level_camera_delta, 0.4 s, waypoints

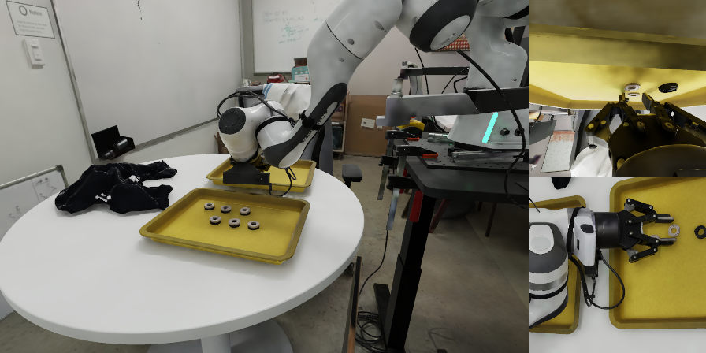R -37 326 913, 12 64 76, -99 0 16, 39. Camera 342, 0 36 93, 100 1 0

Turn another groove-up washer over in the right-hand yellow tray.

R500498500500500500461
